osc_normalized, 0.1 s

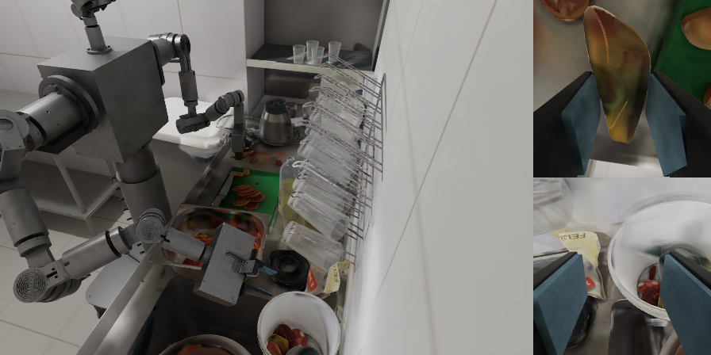R 614 -391 251, 82 16 -55, 1 -96 -27, 46. L 286 319 64, -5 -1 -100, 23 -97 0, 29. Camera 726 -793 888, -21 75 -63, 96 27 0

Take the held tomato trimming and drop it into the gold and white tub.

[-0.151, 0.472, -0.068, 0.211, 0.133, 0.108, -0.13, 0.000, 0.000, 0.000, 0.000, 0.000, 0.000, 0.53]
